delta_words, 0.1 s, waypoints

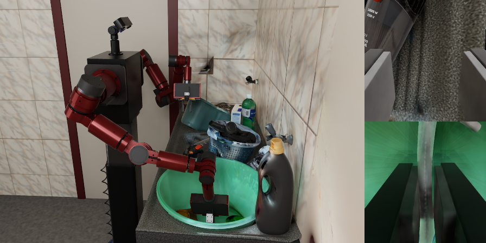R 124 829 1066, 13 93 35, -98 6 18, 7. L 26 520 1617, -2 93 -37, -100 0 6, 34. Camera 791, 0 34 94, 100 0 0

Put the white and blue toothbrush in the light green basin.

R down 1 away 2 tipaway 0 open 19 L right 0 tipaway 0 open 1
